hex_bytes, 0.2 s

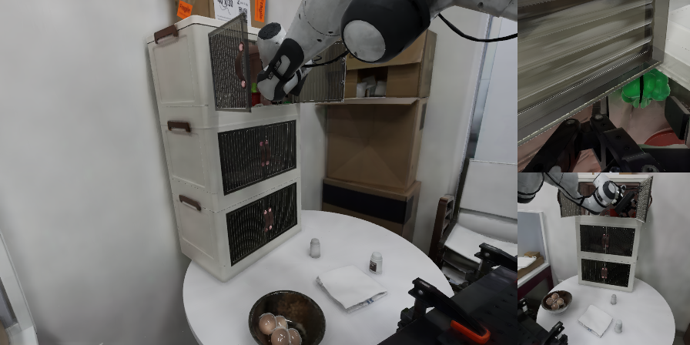R 97 23 1057, 18 58 80, -41 78 -47, 56. Camera 612, -2 29 96, 100 5 0

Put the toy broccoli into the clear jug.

81C8058357B481F8515BF
